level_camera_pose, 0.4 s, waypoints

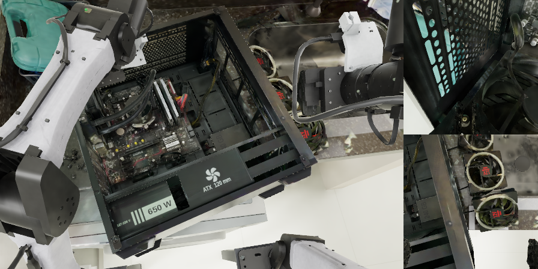R 239 409 253, -6 88 47, 99 0 13, 94. L -210 538 377, -52 78 35, 32 56 -76, 11. Camera 725, 6 92 38, 100 -7 0
R560602313494588547599500513094 L447634344448578535532556424011

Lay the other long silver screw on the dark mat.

L447634345448578536533556424000
